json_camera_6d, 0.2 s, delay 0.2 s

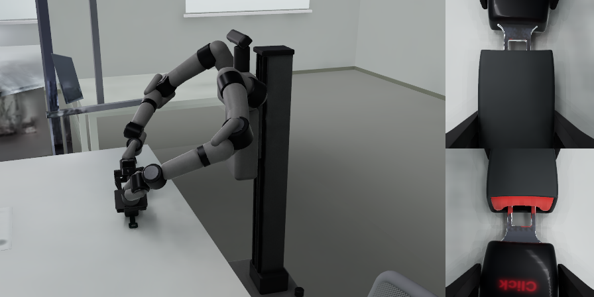R -328 168 1885, 14 92 -36, -98 7 -20, 53. L -307 202 1787, -13 49 86, 98 -8 19, 48. Base. Camera 825, 0 -94 -34
{"right": {"position": [-0.328, 0.168, 1.885], "rotation": [0.160, -0.381, -0.911, -0.977, 0.070, -0.201], "gripper": 0.053}, "left": {"position": [-0.307, 0.202, 1.787], "rotation": [-0.161, -0.870, 0.466, 0.978, -0.077, 0.194], "gripper": 0.048}, "base": [0.000, 0.000, 0.000]}

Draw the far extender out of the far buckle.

{"right": {"position": [-0.336, 0.160, 1.905], "rotation": [0.157, -0.389, -0.908, -0.978, 0.065, -0.196], "gripper": 0.012}, "left": {"position": [-0.307, 0.202, 1.787], "rotation": [-0.162, -0.869, 0.467, 0.978, -0.078, 0.194], "gripper": 0.004}, "base": [0.000, 0.000, -0.001]}
